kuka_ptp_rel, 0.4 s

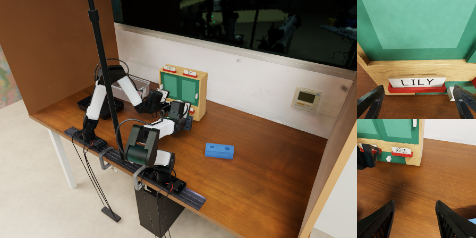R joints 14 44 20 -6 -1 0, 281 -176 161, 84 22 -50, 26 -96 1, 56. L joints -34 116 49 43 -37 -14, 451 65 90, 93 9 -35, 10 -100 -1, 89. Camera -598 -742 901, 67 47 -57, 57 -82 -1

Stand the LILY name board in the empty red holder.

R: GRIP(56.3)
L: PTP_REL {A1 -2.96, A2 -4.88, A3 -4.09, A4 -2.39, A5 -2.70, A6 -2.04}
L: GRIP(80.0)
